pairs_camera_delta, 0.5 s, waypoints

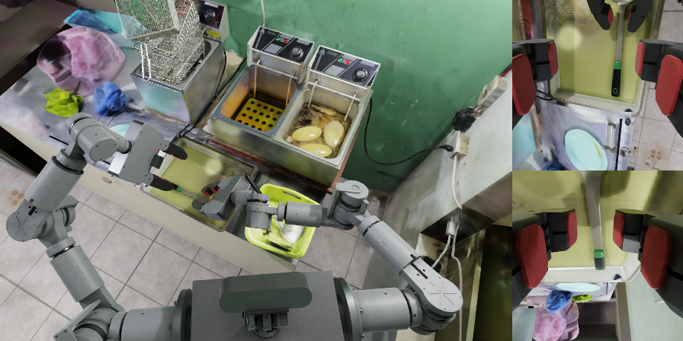R -243 122 1300, -57 8 82, -50 75 -43, 56. L -309 -1 1105, 22 24 95, -43 89 -12, 106. Camera 1239, -2 -47 -88

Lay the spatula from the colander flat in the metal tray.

R: position x=+28 y=-48 z=-95 rotation rx=-0.9 ry=+2.0 rz=+2.2 grip=-4 | L: position x=+0 y=+0 z=+0 rotation rx=+0.1 ry=+0.0 rz=+0.0 grip=-1
